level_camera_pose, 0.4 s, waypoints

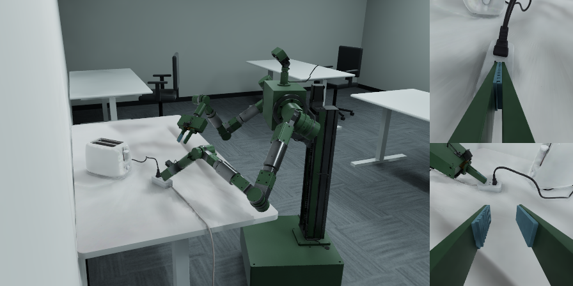R -174 680 1901, -44 62 -65, -82 0 57, 37. L -238 779 1659, -56 64 53, 60 -12 79, 0. Base. Head 0 38. Camera 826, 0 34 94, 100 0 0
R456670725456562435418500557037 L441695665444564553560488579000 B500500500 E500500

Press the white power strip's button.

R456670725456562435418500557036 L441694665444564553560487579013
